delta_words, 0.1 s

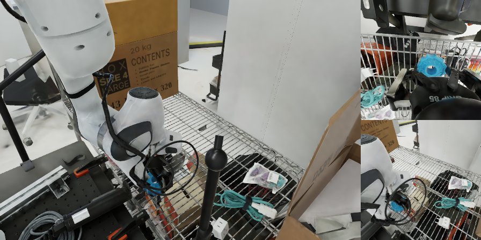R -82 609 457, 0 100 0, -70 0 71, 82. Camera 626, 0 61 80, 100 0 0

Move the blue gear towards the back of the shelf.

R right 2 up 13 away 1 tipaway 0 close 40
